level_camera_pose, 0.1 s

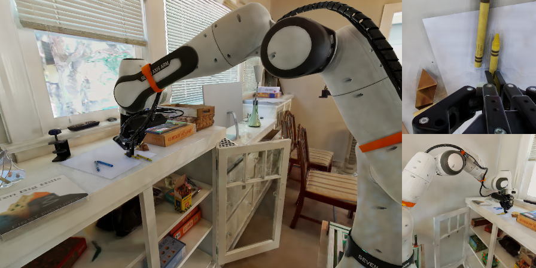R -279 279 697, -21 97 14, -58 -1 -82, 7. Camera 294, -1 29 96, 100 2 0
R430570424479597514442499418007

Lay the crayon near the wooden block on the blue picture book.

R431567424480597514442500418000
